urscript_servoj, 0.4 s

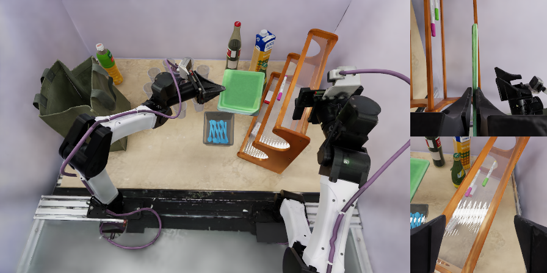R joints -15 43 68 -38 -13 -8, 254 -336 369, 97 -3 -24, 0 -100 9, 90. L joints -33 101 64 39 30 -89, 355 -75 290, 43 -90 3, -5 0 100, 5. Camera -144 -34 890, 46 1 -89, 2 -100 0
servoj([-0.2547, 0.7497, 1.1881, -0.6675, -0.2207, -0.1432]) # right
rq_move(0) # right
servoj([-0.5833, 1.7582, 1.1208, 0.6837, 0.5298, -1.5459]) # left
rq_move(242) # left

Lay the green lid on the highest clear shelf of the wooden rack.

servoj([-0.6313, 1.9609, 1.5844, 0.3904, 0.7135, -1.5642]) # left
rq_move(255) # left
